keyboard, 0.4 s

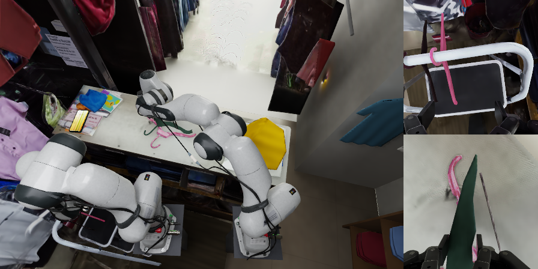R -278 1077 739, -6 100 2, 86 4 51, 41. L -702 1209 303, -15 99 8, 44 -1 90, 85. Camera 1184, -1 87 50, 100 1 0

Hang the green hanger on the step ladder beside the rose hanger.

R> d12 r14 i1 e7 j3 x39 L> d15 r22 w38 k2 e6 l5 x1
